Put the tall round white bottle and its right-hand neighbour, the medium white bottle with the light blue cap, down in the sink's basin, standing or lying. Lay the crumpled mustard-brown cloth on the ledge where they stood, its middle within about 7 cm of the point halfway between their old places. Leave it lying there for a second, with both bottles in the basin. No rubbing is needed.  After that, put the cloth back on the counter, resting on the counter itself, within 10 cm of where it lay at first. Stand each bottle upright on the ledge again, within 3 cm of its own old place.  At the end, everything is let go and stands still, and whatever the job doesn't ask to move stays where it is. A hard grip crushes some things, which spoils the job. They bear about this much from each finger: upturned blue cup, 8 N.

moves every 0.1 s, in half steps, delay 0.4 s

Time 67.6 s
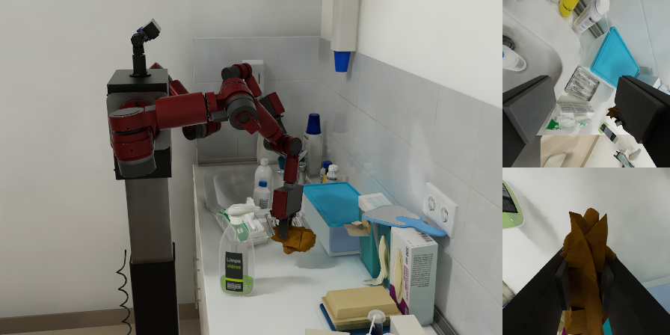C520 R522688612493598481534521592020e483574602 L522644719541584466563446444058e454639752

R508420578507430493490 L493492475475466533500
R506438575508432497490 L490494472477466535506e504482497
R504454573510432497490 L488498472479466538506e507486505
R503472571510432499490 L490502481483466536500
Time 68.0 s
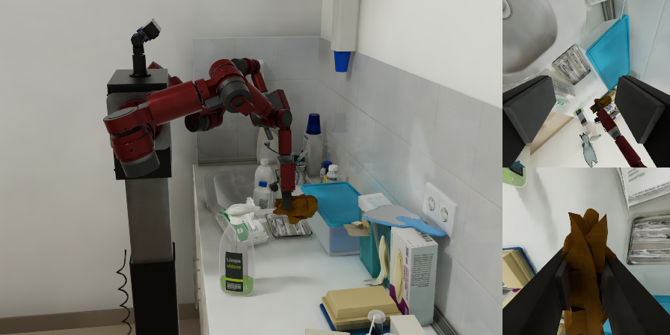C520 R524670628507599485486516598020e476564604 L521641712531583454585454475058e456633750

R499484568510432501490 L489502478483466534500
R497496568510432503490 L491500479486472530500
R497500568509432505490 L490500483489478525500e508500515
R495504568509432505490 L493500489492484515500e511510526
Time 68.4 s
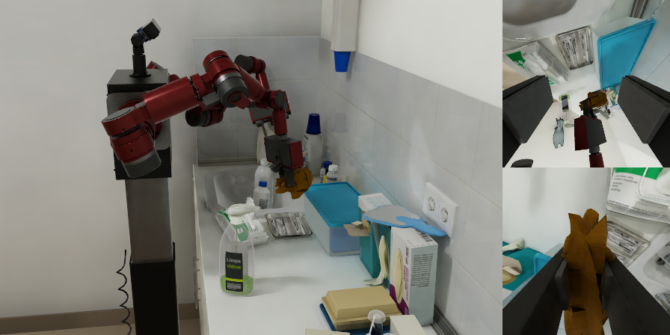C520 R525660642513599496444511582020e474560603 L519640707522583448597475502064e456629749

R495506568509432505490 L500506500497490508500
R495504566509434505490 L500502500499496504500
R493506566509436505490 Le509504521
R493506556508448503490 Le512506528
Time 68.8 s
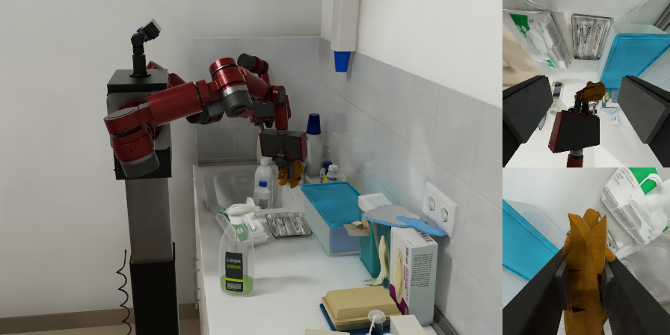C520 R525659658509599510407505536020e479566602 L517640703516581443597498524064e456628749

R494504548508458503490e491528553 L501504506
R496502532506472503490e486516549 L502502502
R499502520502484500490
R499502508500492500490 Le507504521
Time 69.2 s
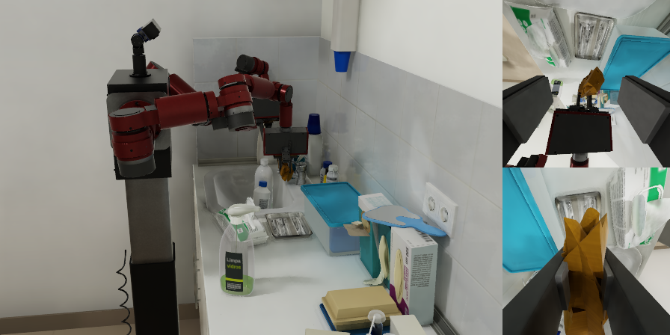C520 R525659669500598518400502494020e483574606 L517640702515581443597500525064e457628751

R497500504 Le508504519
hold
hold
hold
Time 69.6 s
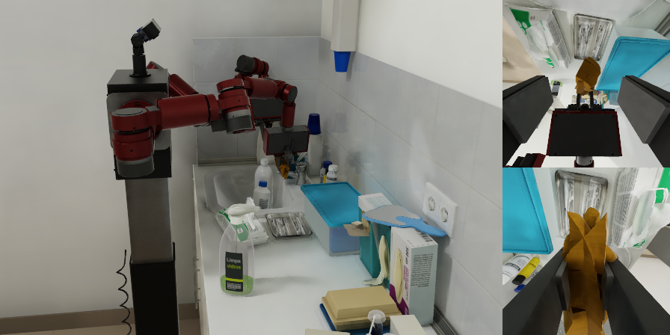C520 R524660675495598520403501475020e481578613 L517641702515581443597500525064e458629753

hold
hold
hold
hold
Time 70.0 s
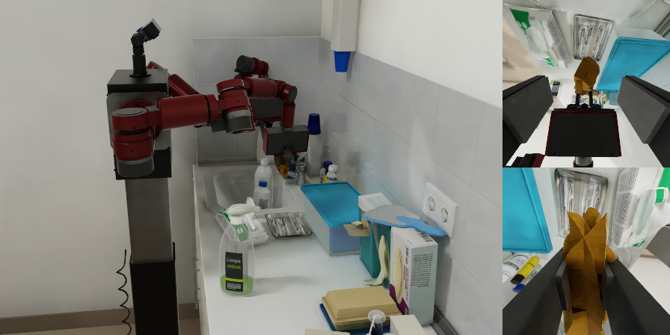C520 R524660675495598520403501475020e481578614 L517641703515581444597499525064e459629754

hold
L501508496495502495500
L503518492491504491500
L506540487483508480500
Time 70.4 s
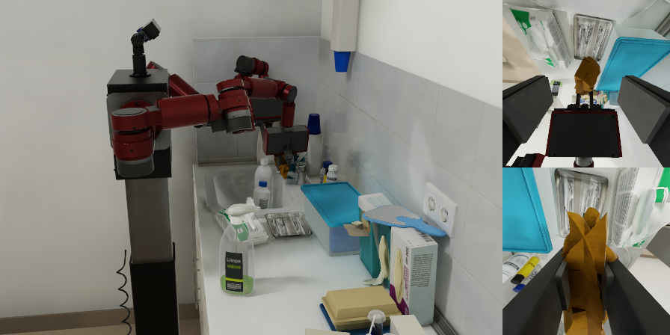C520 R524660675495598520403501475020e481578614 L517641703515581444597500525064e458630755

L509556481474512470500e463604534
L507564481473510472500e458602543
L508564487477510475500
L507556479484508482500
L508548473489504489500
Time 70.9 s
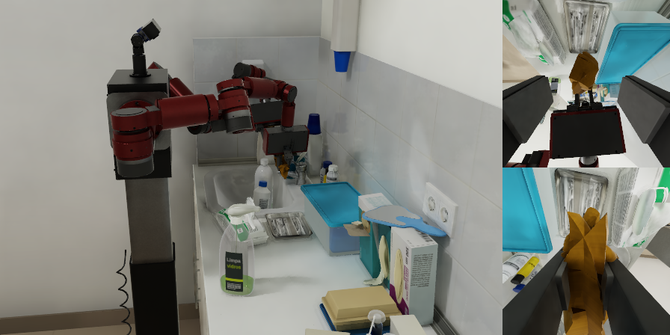C520 R524660675495598520403501475020e481578614 L518645700522572434597489521064e455639756

L508536469495502495500e490518513
L508530471e502504514
L509522479
L507514481
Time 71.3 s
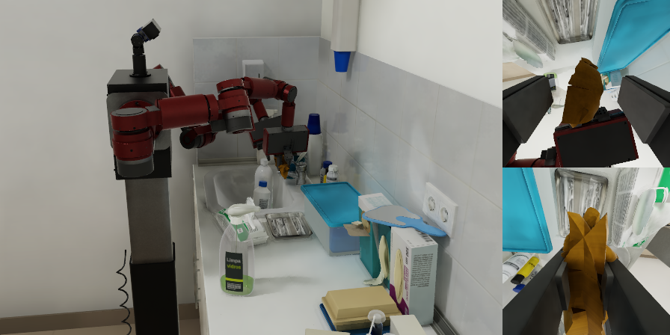C520 R524660675495598520403501475020e481578614 L521656695529556423595475518064e447655761

L504506488500502500460
L501502496500502500460
L500500500500500498460
L498500498500500498469
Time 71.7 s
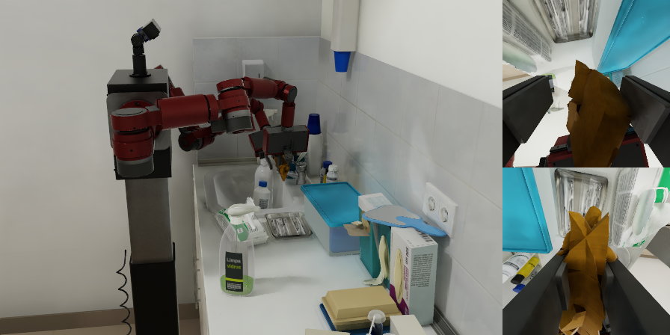C520 R524660675495598520403501475020e481578614 L523662689529555422595475518064e446657762

L496500497500500500477
L498498498500502500477
L499498496500502500477e505498509
hold
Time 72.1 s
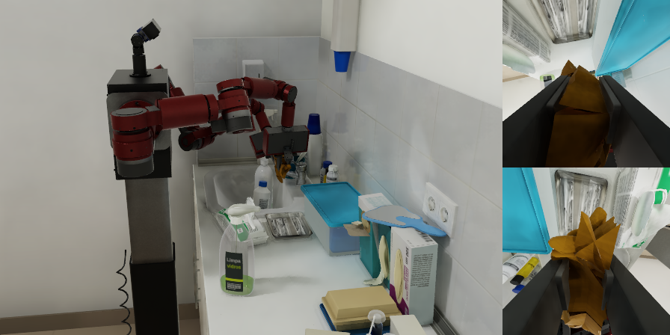C520 R524660674495598520403500475020e481578614 L523662689530555422595474518023e446656762

hold
hold
hold
hold
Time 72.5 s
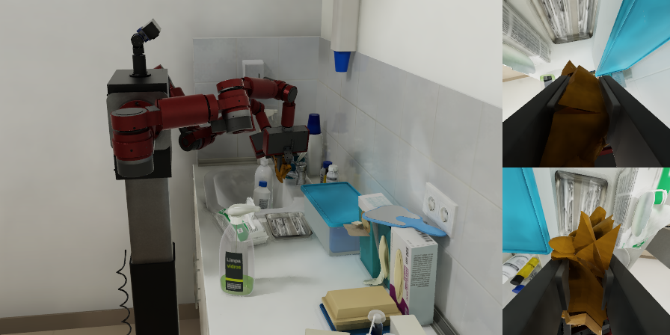C520 R524660674495598519403500475020e481578614 L523662689529555422595474518023e447656763

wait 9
R499500504500500500540
R499500504500500500540
R500500502502500500540
R500500500500500500527
R500500498500500500511
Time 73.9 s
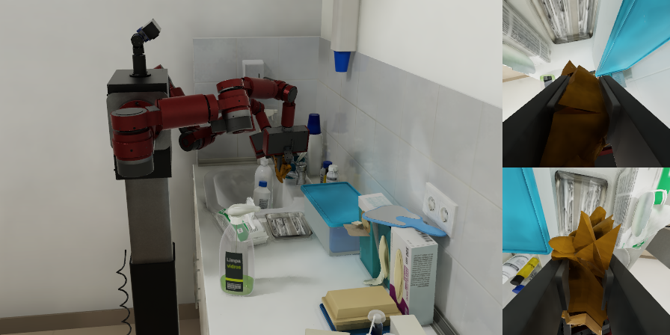C520 R524660674496598520403501475030e481578614 L523662689529555422595475517023e447656763

hold
hold
hold
hold
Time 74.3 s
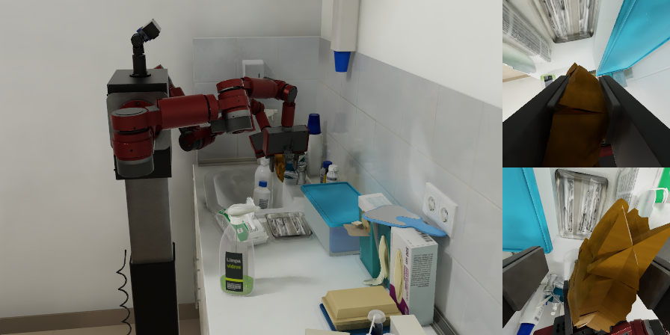C520 R524660675495598520403501475078e481578614 L523662689529555422595474517023e447656763

R501484496
R503468494
R505444491e481472508
R504428486e477464509
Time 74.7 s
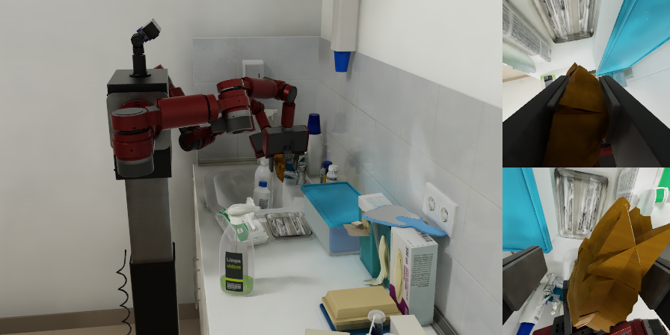C520 R524660675495598520403501475078e481578614 L523662689529555422595474517023e447656763

R500434486516506500500 L500494518e507502527
R491450489532512502500 L500488534e507504535
R487460474548518504500 L504478565507502495490
R479466473560522506500e500450333 L503462583511504491490
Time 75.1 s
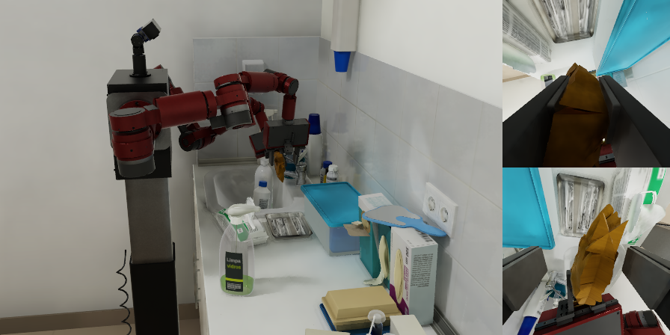C520 R524649672495598520403500475078e480572609 L523662689529555422595474517023e447656764

R478468467563524508500e498480330 L512454580525508481490
R478472469562524506500 L519450567534512472490
R479480475554522507500 L521448557538514469490
R483486480543516508500 L521448553543516467490
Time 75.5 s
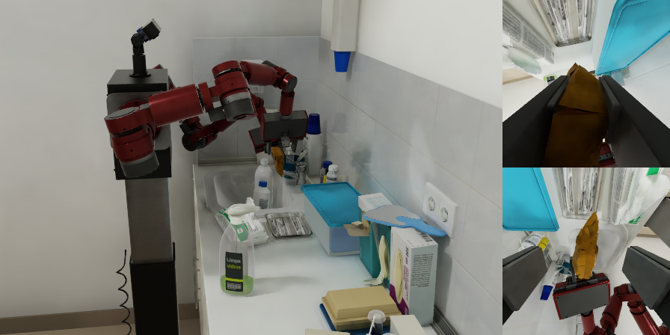C520 R520640672496584554401504487078e480564587 L522657700529557423595471514023e450654771

R490492487528510506500e508556422 L522446551543516465490
R493496491518508504500e505544448 L522446551543516465490
R494498497510504501500 L522448549543516467490
L524448550542518469490e520444515
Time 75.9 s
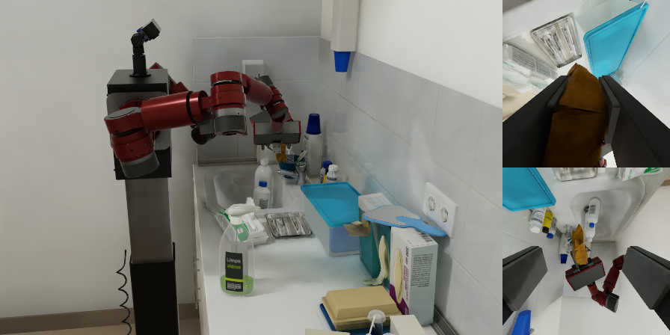C520 R516635668504556583400502503078e480566560 L526647713535570438586450492023e458644779

L526456550542520471490e517448512
L528462546542522473490
L532470547544524475490
L534474547543526477490
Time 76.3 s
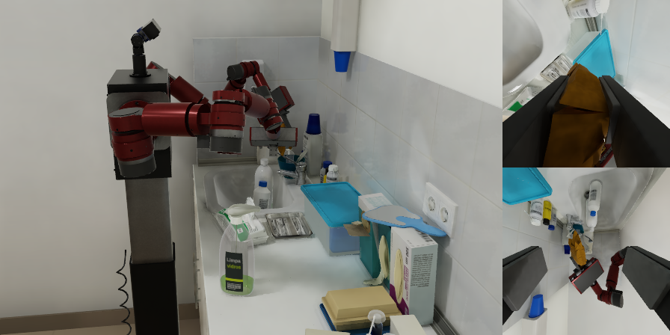C520 R515635667506550587400500507078e481573552 L530636723546577456569438463023e463631784

L536482545543526481490
L538488545545526484490e506468499
L541490544544528486490e503476492
L540494535542530487490
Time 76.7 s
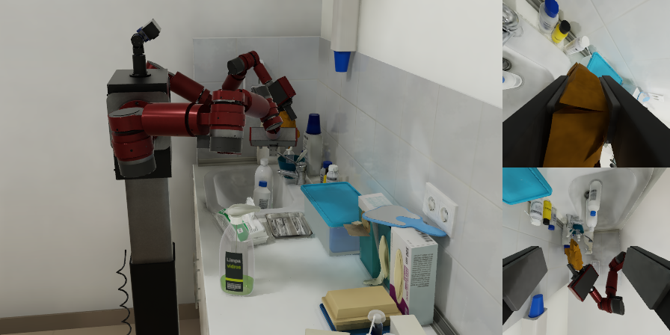C520 R515635667506550587400500506078e481573552 L537630733554579472547444432023e466621787

L539494539544530488490
L541496544544530488490
L541498544544530488490e501494496
L539502543546528490490e501504490
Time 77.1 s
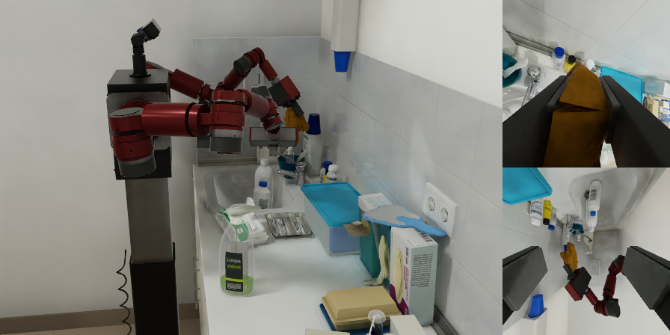C520 R515635667506550587400500506078e481573552 L544628740558580484527463411023e467615788

L536514535543530494490
L537518537545530496490
L537526541547528498490e502506488
L535532539546528500490e501516480
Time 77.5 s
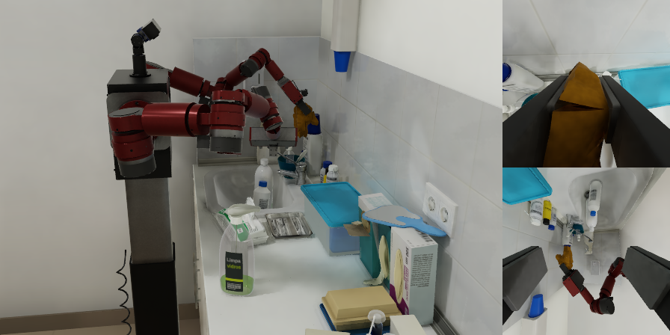C520 R515635667506550587400500506078e481573552 L554628750564577499499499400023e467611789

L532548530546528506490
L532550534547526508490
L530558536545526508490
L530566534545526508490e497534473
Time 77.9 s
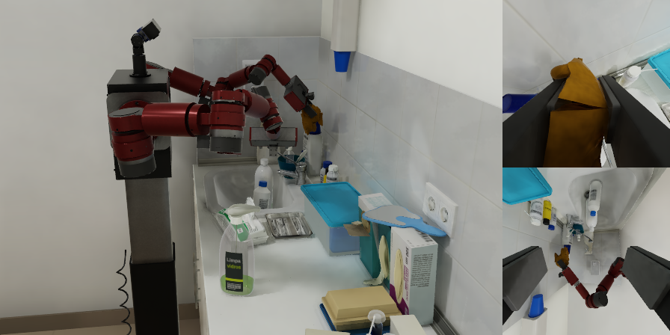C520 R515635667506550587400500506078e481573552 L561632758566574509479530407023e467611788

L522588531543524508490e496556469
L514608516535522511490
L506602515525514507490
L501586510516508504490e490554485
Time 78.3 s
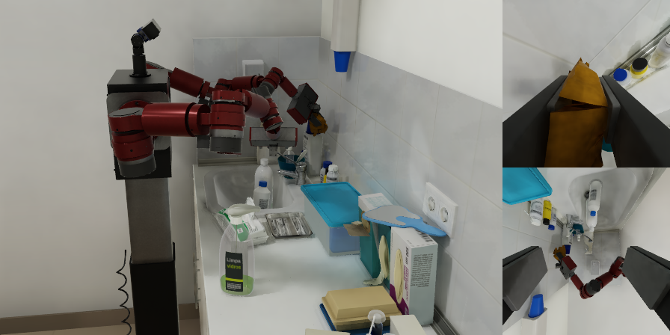C520 R515635667506550587400500506078e481573552 L569644767566571523458561433023e467614785

L497562506510504503490e490544483
L496542497503502504490
L500516500
L500504502
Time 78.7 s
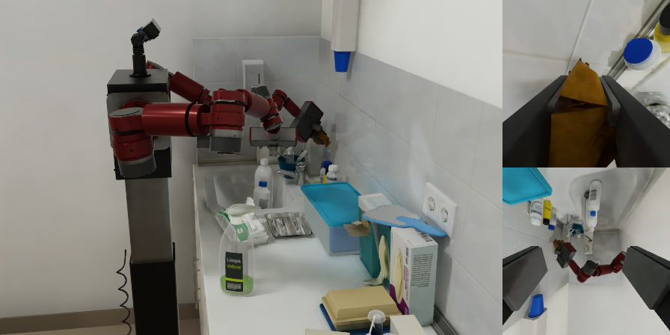C520 R515635667506550587400500506078e481573552 L572662769566569529448570451023e467622782

hold
hold
L498518498502502498490
L497536496
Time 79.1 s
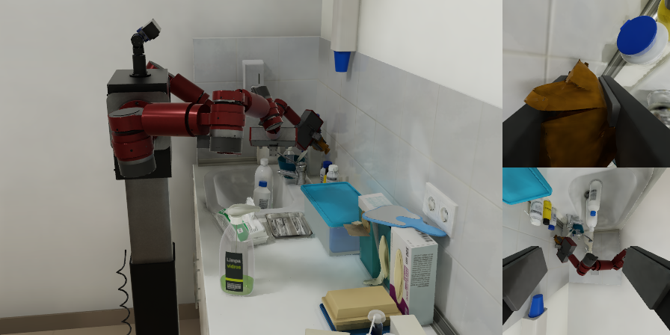C520 R515635667506550587400500506078e481573552 L571669769565570530446571454023e465627780

L493558493504500499490
L491570491506500497490
L486574482508502497490e479554475
L481572479508504497490e476556471
L477566473506504499490
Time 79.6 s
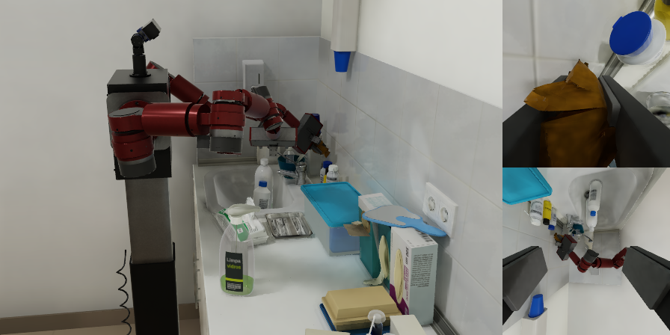C520 R515635667506550587400500506078e481573552 L571674769566568531447572456023e464630779

L479554479508504499490
L482544482510506497490
L484540486510508497490
L485540488512510500490e478534487
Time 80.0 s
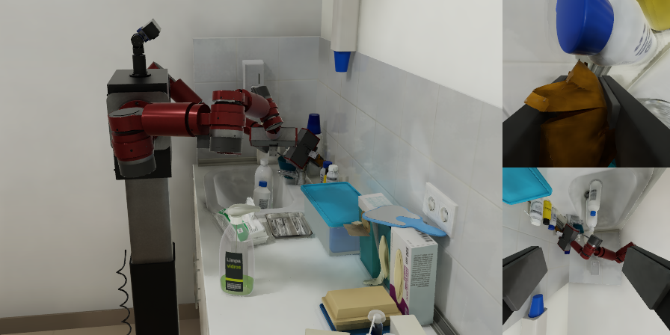C520 R515635667506550587400500506078e481573552 L568688765569564533448576461023e461639775

L489540492514510500490e478534483
L489540491510510501490
L493532495508510499490
L496524501508508499490
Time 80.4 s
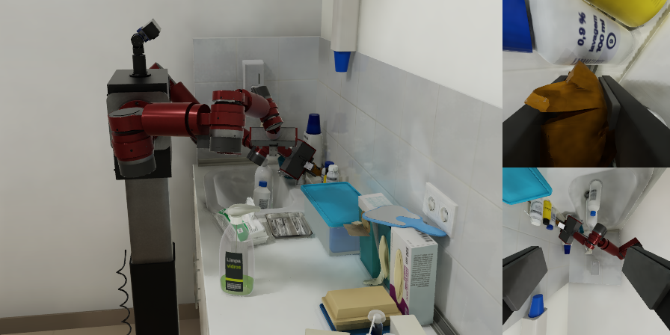C520 R515635667506550587400500506078e481573552 L565697762573559535448581472023e457646773

L497520504508508501490
L498510502504504501522e490512497
L498504502500500500522e491510493
L498504500498498500515
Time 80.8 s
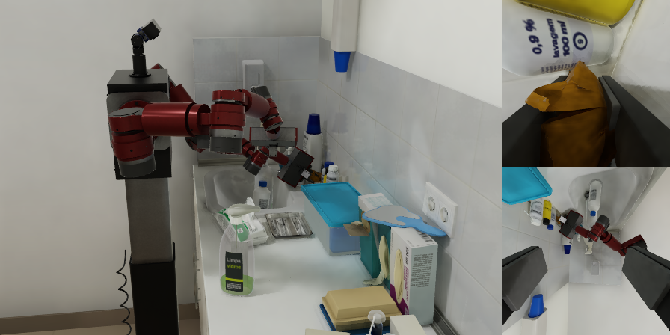C520 R515635667506550587400500506078e481573552 L564703760576556533446582482023e454650772

hold
hold
hold
hold
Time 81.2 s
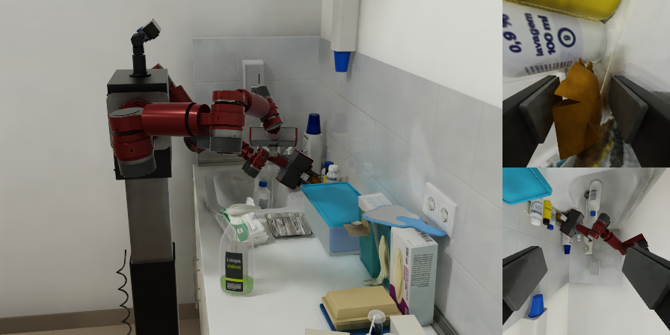C520 R515635667506550587400500506078e481573552 L563705760576556533446583484045e453652772

hold
hold
hold
hold
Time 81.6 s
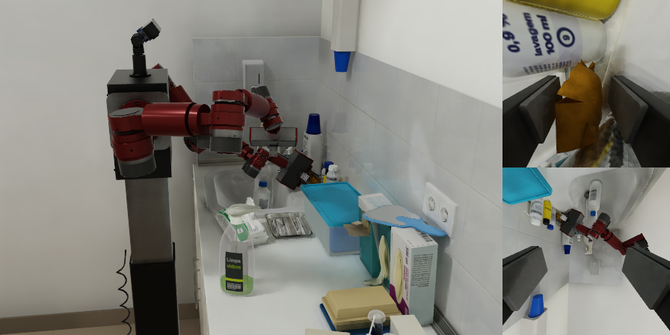C520 R515635667506550587400500506078e481573552 L563705760576556533446583484045e453652772

hold
L498500498
L496498497
L493494495500500500515
L489490494500502500515
L489490494500502500514
L488494496500500502509
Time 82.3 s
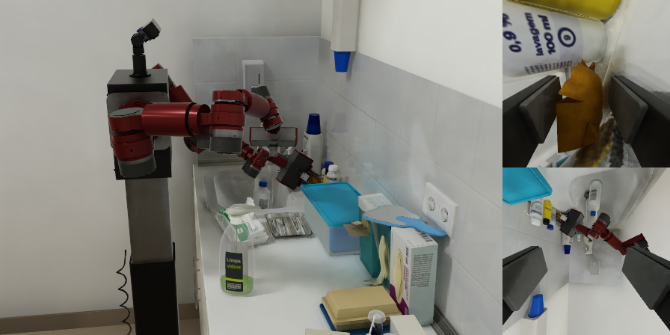C520 R515635667506550587400500506078e481573552 L563704760576556533446583484045e453652772

L485494494500500502509
L483494492500500500506e483520494
L485498494500500500505e483520492
L485502492
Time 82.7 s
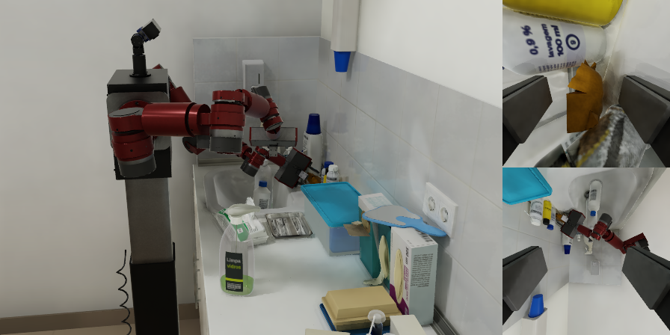C520 R515635667506550587400500506078e481573552 L561702759576556533446583484069e451655773

L492502497
hold
hold
hold
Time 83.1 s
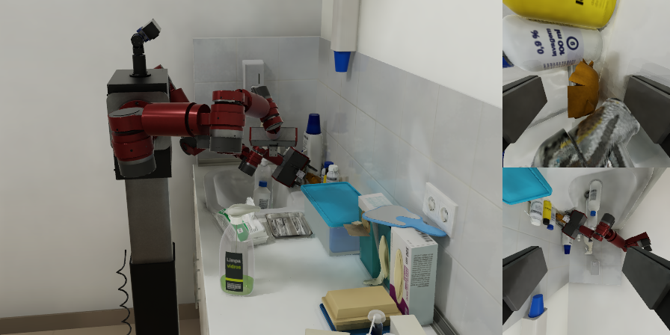C520 R515635667506550587400500506078e481573552 L558701758576556533446583484077e449657773

hold
hold
hold
hold
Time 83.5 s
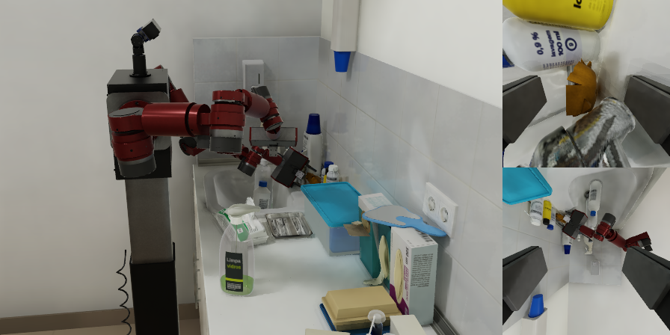C520 R515635667506550587400500506078e481573552 L558701757576556533446583484077e448658773

hold
hold
hold
hold
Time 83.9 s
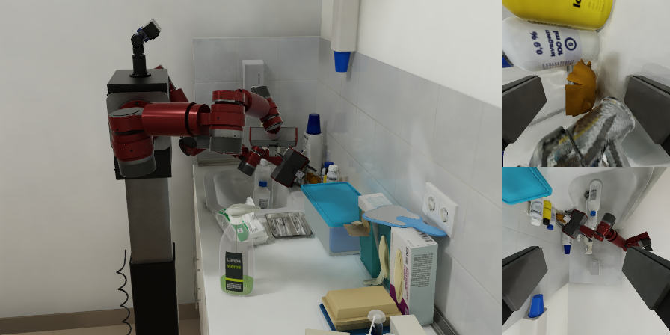C520 R515635667506550587400500506078e481573552 L558702757576556533446583484077e448658773

hold
hold
L508500503
L513502506
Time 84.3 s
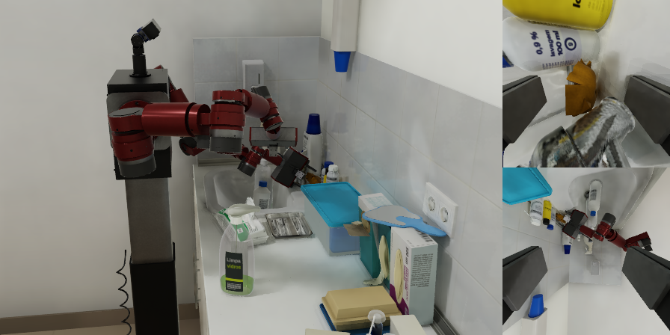C520 R515635667506550587400500506078e481573552 L558702757576556533446583484077e448658773

L517504506500500500489
L517506506500500500489
L515506508500498498484
L513508508500498498487
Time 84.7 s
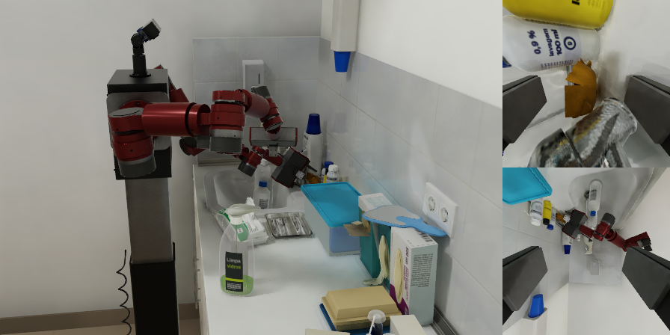C520 R515635667506550587400500506078e481573552 L559702758576556533446582484077e449657772

L509508505500500500487
L508506503500500500491
L506504503500500500493
L504502501
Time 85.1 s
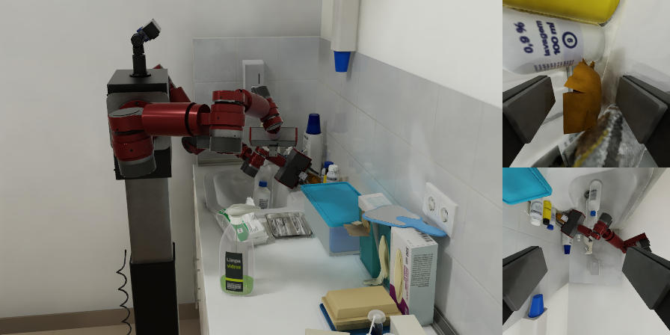C520 R515635667506550587400500506078e481573552 L562704760576556533446583484056e451654772

L498506500500500500486
L494508497498500500487
L496506497498500500463
L498504500500500500467
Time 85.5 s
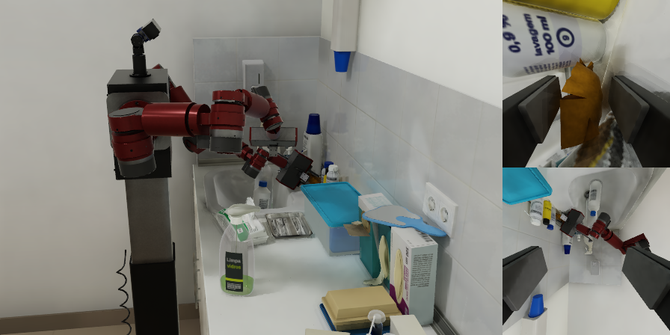C520 R515635667506550587400500506078e481573552 L563705760576556533446583485044e452653771

L500502500500500500480
L500500500500500500480
L500498500500498500480
hold
